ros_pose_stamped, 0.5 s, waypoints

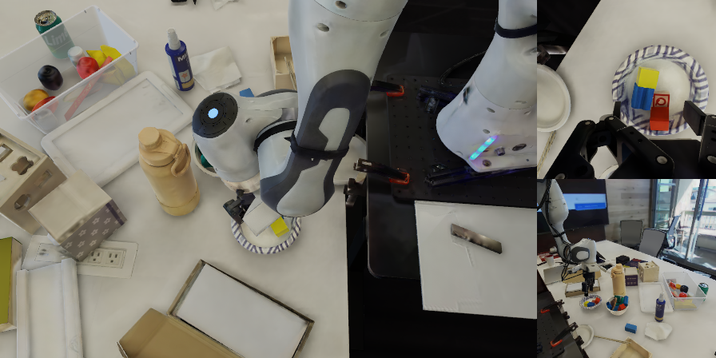R 390 153 108, -21 -6 -98, 73 65 -20, 74. Camera 364 511 921, 3 -46 -89, -100 -8 0
pose: {position: {x: 0.3898, y: 0.1531, z: 0.1078}, orientation: {x: -0.411, y: -0.905, z: 0.073, w: 0.084}}
gripper: {position: 0.0739}

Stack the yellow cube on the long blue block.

pose: {position: {x: 0.3833, y: 0.1657, z: 0.0950}, orientation: {x: -0.447, y: -0.884, z: 0.085, w: 0.104}}
gripper: {position: 0.0740}
